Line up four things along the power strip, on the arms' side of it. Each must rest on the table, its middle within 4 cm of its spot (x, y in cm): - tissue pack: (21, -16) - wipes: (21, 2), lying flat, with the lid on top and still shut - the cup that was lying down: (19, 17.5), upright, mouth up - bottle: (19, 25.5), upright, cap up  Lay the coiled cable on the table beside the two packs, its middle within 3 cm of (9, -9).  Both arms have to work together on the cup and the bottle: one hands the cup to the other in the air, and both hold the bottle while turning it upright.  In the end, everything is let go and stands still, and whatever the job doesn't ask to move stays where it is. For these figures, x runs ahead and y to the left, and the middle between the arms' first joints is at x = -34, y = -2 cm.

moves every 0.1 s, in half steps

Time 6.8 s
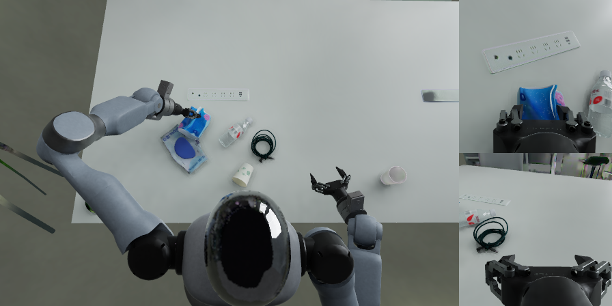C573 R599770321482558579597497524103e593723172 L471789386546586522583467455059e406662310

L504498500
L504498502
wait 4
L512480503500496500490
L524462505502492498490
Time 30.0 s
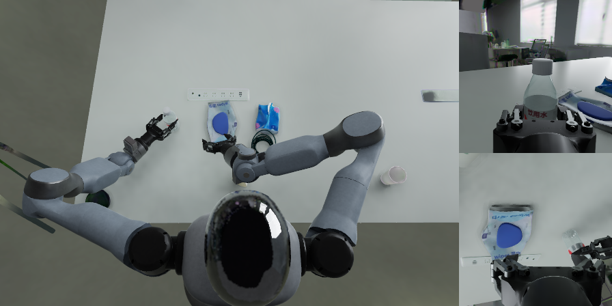C573 R493772353461570559408474471093e605685323 L447783382560521577579500439054e382692281

R553522451458530495500 L500506500500500500514
R555526451458530495500 L500508500
R553526451458530495500e515494491 L500506500498500500496
R553528451458532495500e515490491 L502500502500500500491
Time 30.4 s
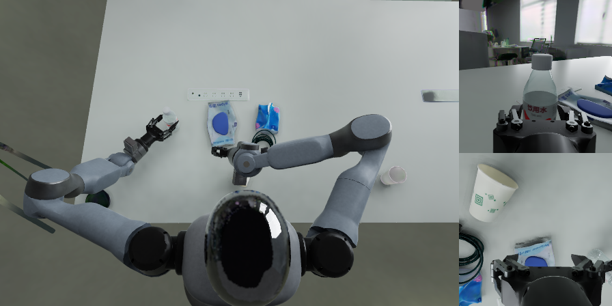C573 R505778341476588540404474501093e609686321 L447785382560522577579500439060e382692281

R556524459458532495500 L502498504500500500493
R558526458458532495500 L502500504
R558528458457532493500
R557528454457532493500e519494489
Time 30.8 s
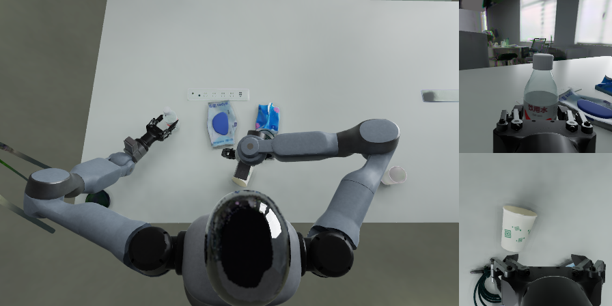C573 R517784331488598514406484530093e613687318 L447785382560521577579500439056e382692281

R550524463464528494500e517486489 L500502500
R544520473470524494500
R539518476474522496500
R535518478476520497500 L500502500
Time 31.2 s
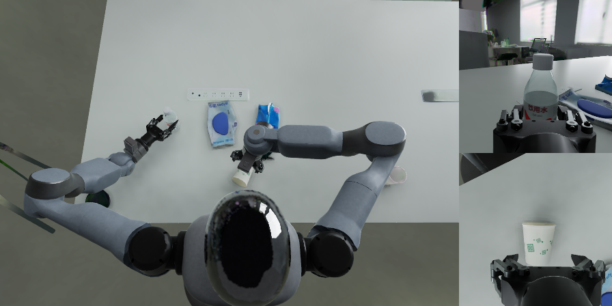C573 R525788324492599494412496548093e617687316 L447785382560522577579500439056e382693281

R519510487486510499500e502482500 L500504500500500500505
R506504498e493472508 L500504500500500500505
R500498504 L500502500500500500537
L500500500500500500535
